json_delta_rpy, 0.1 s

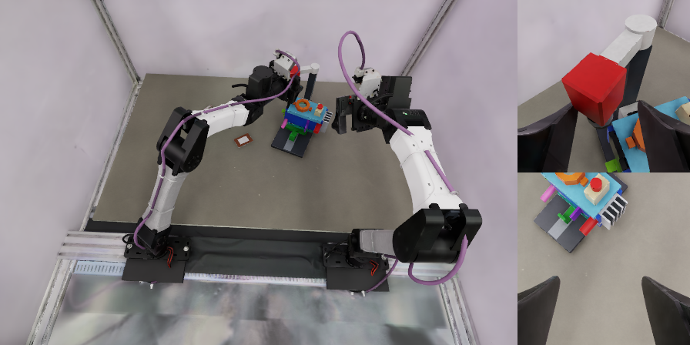R 350 -258 241, 72 27 -64, 33 -94 -3, 86. L 543 -101 205, 75 -65 -8, -66 -75 0, 64. Camera -192 -1 869, 49 1 -87, 4 -100 2

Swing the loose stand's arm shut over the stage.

{"right": {"grip": 0.98}, "left": {"position": {"x": -2.0, "y": -0.7, "z": 0.5}, "rotation": {"roll": 0.0, "pitch": 0.0, "yaw": 0.6}, "grip": 0.72}}
